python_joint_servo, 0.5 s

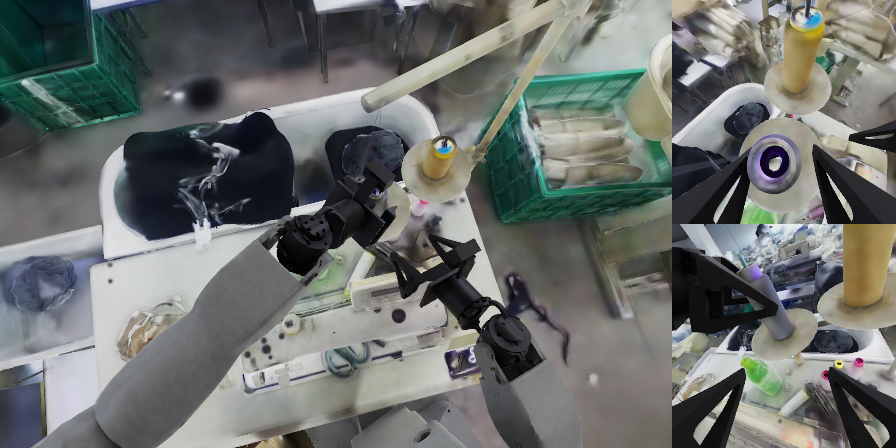R joints 42 9 -7 142 -15 -32 3, 364 -237 337, 93 2 -36, -10 -95 -31, 89. L joints 61 26 -83 -105 65 40 2, 471 -227 373, 11 -77 -63, -98 -19 6, 62. Camera 329 -40 1041, 21 -14 -97, -55 -83 0
right.servo_j([0.736, 0.161, -0.124, 2.471, -0.258, -0.558, 0.059])
right.gripper.move(0.089)
left.servo_j([1.069, 0.446, -1.447, -1.828, 1.136, 0.698, 0.031])
left.gripper.move(0.062)

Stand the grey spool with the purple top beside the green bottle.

right.servo_j([0.741, 0.162, -0.118, 2.468, -0.255, -0.550, 0.059])
left.servo_j([1.073, 0.448, -1.448, -1.828, 1.136, 0.696, 0.028])
left.gripper.move(0.036)
